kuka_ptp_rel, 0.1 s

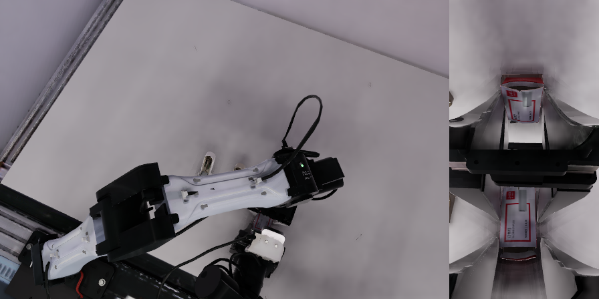R joints 73 102 33 20 62 45, 225 -43 19, 93 3 -36, 4 -100 2, 45. L joints -50 136 111 -64 -3 -51, 273 -41 15, 6 2 -100, 2 -100 -2, 37. Camera 143 11 759, 29 12 -95, 40 -92 1

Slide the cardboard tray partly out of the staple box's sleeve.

R: PTP_REL {A1 0.29, A2 -0.22, A3 0.02, A4 -0.63, A5 0.20, A6 0.51}
R: GRIP(44.0)
L: GRIP(32.6)
